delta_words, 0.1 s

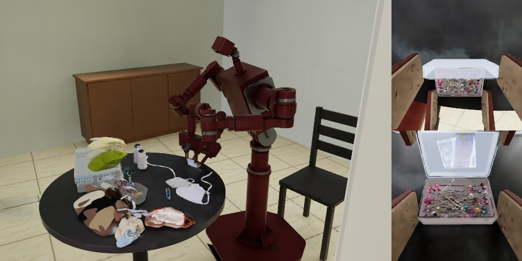R 10 830 1775, -54 54 -64, -77 0 64, 55. L -24 797 1735, 0 100 0, -76 0 65, 56. Base. Camera 850, 0 34 94, 100 0 0

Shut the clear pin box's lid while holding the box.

R right 0 tipaway 0 close 7 L right 5 up 1 away 6 tipaway 0 close 3 B500500500
